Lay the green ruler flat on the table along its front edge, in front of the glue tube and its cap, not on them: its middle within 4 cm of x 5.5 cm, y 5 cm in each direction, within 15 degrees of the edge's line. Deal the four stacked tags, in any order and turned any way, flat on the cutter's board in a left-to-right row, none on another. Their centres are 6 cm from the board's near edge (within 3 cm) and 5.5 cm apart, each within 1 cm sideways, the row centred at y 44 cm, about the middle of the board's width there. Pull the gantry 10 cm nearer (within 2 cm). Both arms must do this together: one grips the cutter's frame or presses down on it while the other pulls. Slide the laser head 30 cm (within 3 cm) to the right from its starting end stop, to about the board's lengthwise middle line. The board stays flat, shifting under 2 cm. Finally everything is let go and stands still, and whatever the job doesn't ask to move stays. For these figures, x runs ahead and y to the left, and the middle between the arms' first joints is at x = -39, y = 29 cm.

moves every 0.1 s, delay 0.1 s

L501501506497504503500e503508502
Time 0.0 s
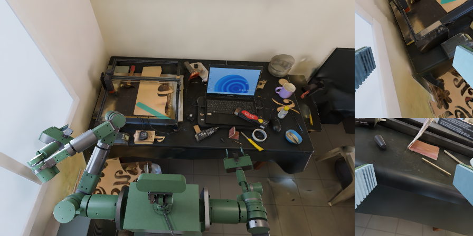C558 R589801379504536593596471507086e610815242 L369728370503565576585538464086e431695365

L504507522490514510500e510530507
L515517542483527517500e519555509
L532534556479537518500e525571506
L547550557478540514500e526574499
L551556545481536508500e522564494
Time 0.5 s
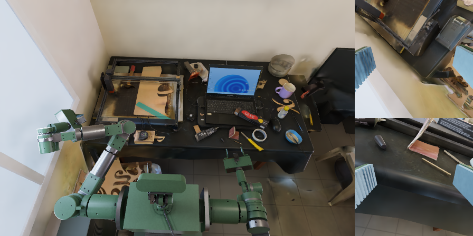C558 R589801379504536593596471507086e610815242 L380737389514582555549543424086e439714367

L537543526487524503500e513541494
L514520508494509501500e505516497
L500505501
L497502500
L497502500
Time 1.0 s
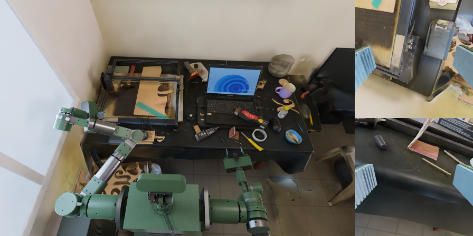C558 R589801379504536593596471507086e610815242 L393750398522590537522532408086e445730364

L497502499
L497501499
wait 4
L500500502e500500500
L499498507500501501500e499500501
L499495513500503503500e498500501
L499493520500504505500e497501502
L500491526500505506500e496501503
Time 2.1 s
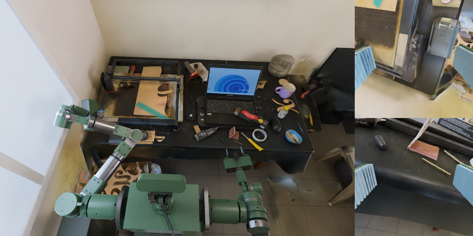C558 R589801379504536593596471507086e610815242 L393749402521591536519533407086e444730365

L501490531500506507500e495501503
L504490536499508508500e494501504
L508491541499509508500e493501504
L512492544500509508500e492502504
L518494545500510508500e492502504
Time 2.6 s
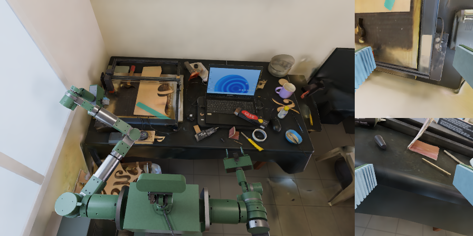C558 R589801379504536593596471507086e610815242 L396744421512593534502534406086e441731367

L523498545499511508500e491502505
L528502544498512507500e491501505
L533507542497512506500e490501505
L538513539497512505500e490502505
L542519534496512504500e490502505
